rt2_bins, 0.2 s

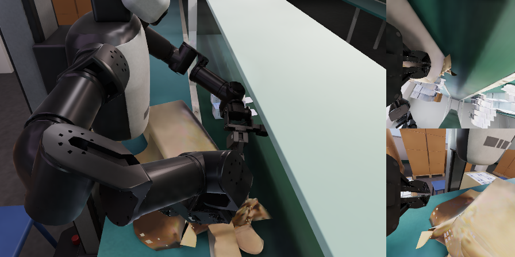R 121 -292 194, -59 50 -63, 63 -21 -75, 3. L 385 -103 90, -8 -84 -53, 17 -54 82, 3. Camera 181 -809 818, 6 81 -58, 100 -7 0

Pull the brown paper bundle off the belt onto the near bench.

0 128 128 128 128 128 128 246 127 128 129 129 128 127 246
